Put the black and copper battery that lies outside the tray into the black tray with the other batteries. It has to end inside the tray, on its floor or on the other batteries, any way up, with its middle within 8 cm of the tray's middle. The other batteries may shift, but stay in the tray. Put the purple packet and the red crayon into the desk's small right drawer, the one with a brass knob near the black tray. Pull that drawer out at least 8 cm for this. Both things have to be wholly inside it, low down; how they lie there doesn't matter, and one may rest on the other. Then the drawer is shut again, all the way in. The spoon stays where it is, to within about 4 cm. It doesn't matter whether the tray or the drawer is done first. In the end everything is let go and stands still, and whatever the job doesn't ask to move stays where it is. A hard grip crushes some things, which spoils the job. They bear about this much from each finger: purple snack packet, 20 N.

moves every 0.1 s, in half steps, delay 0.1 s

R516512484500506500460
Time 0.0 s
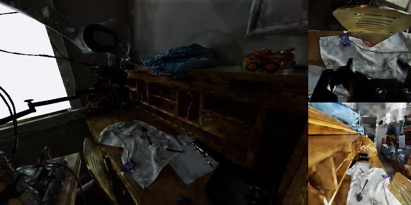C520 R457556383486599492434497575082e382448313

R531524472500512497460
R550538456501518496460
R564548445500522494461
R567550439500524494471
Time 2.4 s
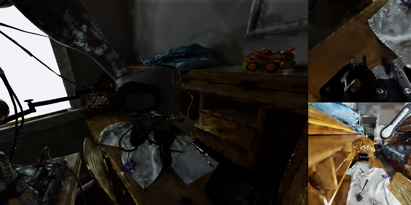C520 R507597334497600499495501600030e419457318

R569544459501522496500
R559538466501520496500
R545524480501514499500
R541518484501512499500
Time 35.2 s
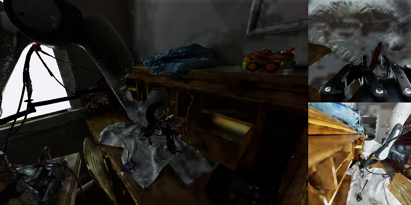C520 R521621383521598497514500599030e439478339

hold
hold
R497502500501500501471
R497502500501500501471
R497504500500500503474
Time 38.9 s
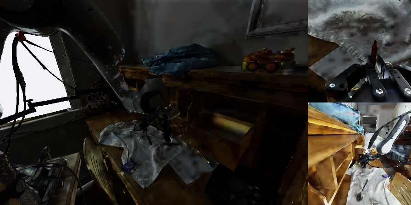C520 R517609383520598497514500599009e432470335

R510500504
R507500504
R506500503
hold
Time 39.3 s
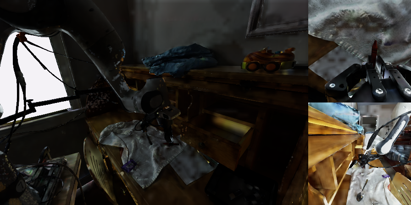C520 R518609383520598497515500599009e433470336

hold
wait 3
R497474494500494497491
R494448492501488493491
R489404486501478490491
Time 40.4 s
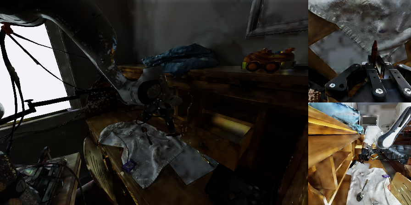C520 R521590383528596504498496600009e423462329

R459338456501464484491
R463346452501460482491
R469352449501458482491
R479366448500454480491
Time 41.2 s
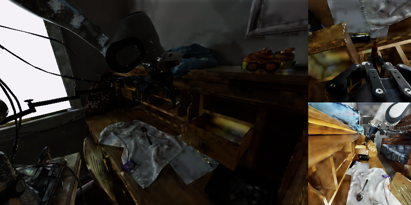C520 R525548371542587524457496590009e398450317

R544470448500470489491
R554486455500476492491
R565504463500480494491
R574518469500482497491
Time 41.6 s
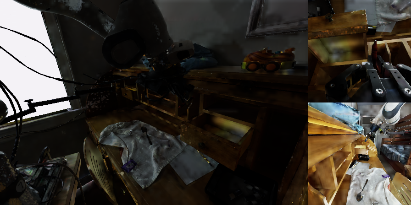C520 R532544361545584530446499584009e399450315

R579530472499484499491
R559526486499488501491
R561528485500490500491
R565528480500490500491
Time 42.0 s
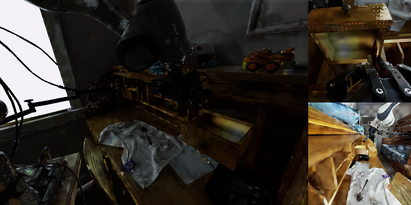C520 R542548356545584532442500582009e407453317

R574530472501488499491
R558522476501490501491
R555538482501492501491
R552552490501492501491
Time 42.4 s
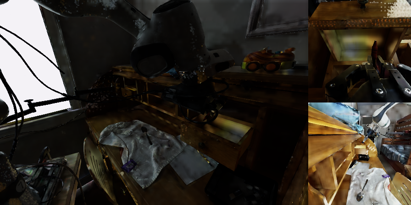C520 R551552351545583533440500580009e416456318

R544550499501492501491
R537560506501494501491
R528560511
R521556516
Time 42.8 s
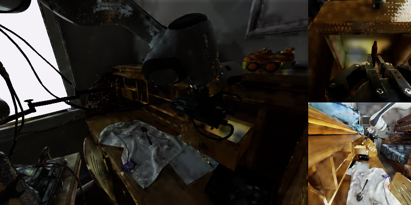C520 R556562349543583534438499579009e423460319

R517542514
R516534513
R514526511
R513522510
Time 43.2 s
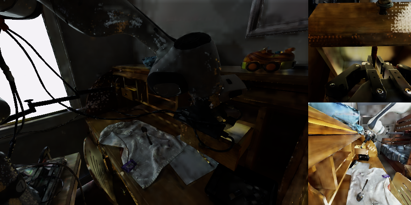C520 R557569351543584535438499578009e428463320

R511518508
R511516508
R510514510
R508514508
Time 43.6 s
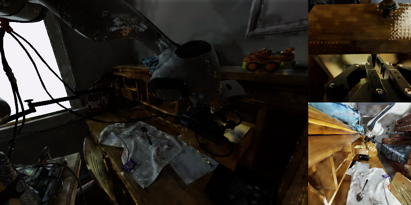C520 R558572351543584535438499578009e430464321

R508514508
R507510507
R507504507
R507498507
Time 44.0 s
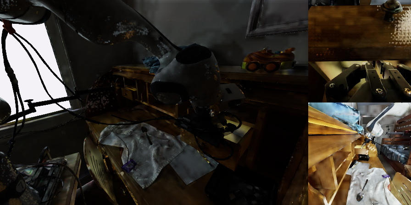C520 R558575351542584535438499578009e431465321

R506496506
R506494506
R506496506
R504496504
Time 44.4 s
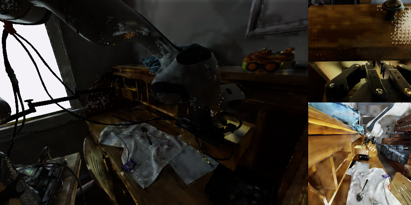C520 R559574352543583535438499578009e431465321

R503498503
hold
hold
hold
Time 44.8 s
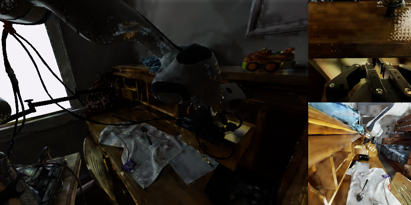C520 R559574352543583535437500578009e431465321

R500502500500500500540
R500500500500500500540
R500500500500500500540
R500500500500500500540
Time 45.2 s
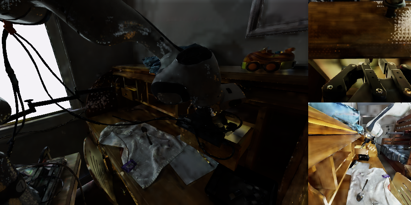C520 R559574352543583535437500578030e432466321

R500500500500500500532
R499500501500500500523
R499500501500500500514
R500500500500500500505
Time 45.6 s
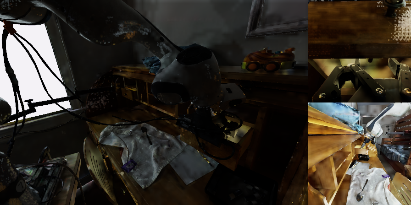C520 R559574352543583535437500578062e431465321

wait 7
R493474496
R486446491
R466408486
R446376480
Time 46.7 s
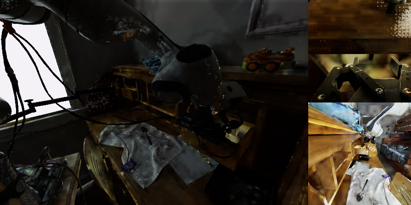C520 R560570352545582535437501578062e429464320

R414390482496496507500
R384416486492492511500
R367448489489492514500
R359478491486492517500
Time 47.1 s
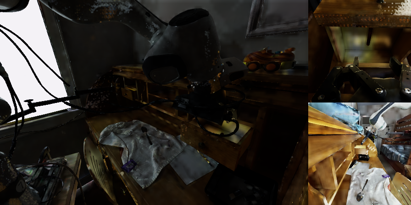C520 R553554350543583535435502576062e419457318

R357496493486490517500
R357506493486490517500
R387506491490494513500
R388512493487492516500
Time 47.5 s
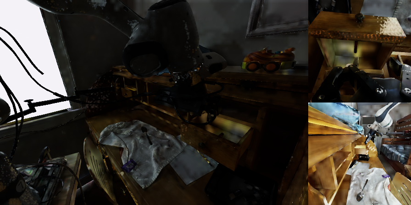C520 R538554350537587532430503572062e408453316

R385516493484490518500
R377522496480486520500
R400516496484490516500
R400522498486492514500
